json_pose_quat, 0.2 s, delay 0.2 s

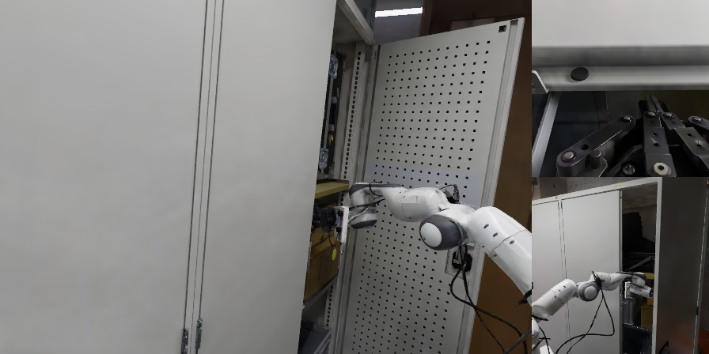R 794 132 373, 11 99 0, 1 0 100, 0. Camera -128 998 658, 80 -60 -11, -59 -80 9
{"arm": {"position": [0.794, 0.132, 0.373], "rotation": [0.034, 0.041, 0.706, 0.707], "gripper": 0.000}}

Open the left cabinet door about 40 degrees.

{"arm": {"position": [0.793, 0.133, 0.376], "rotation": [0.035, 0.038, 0.706, 0.707]}}
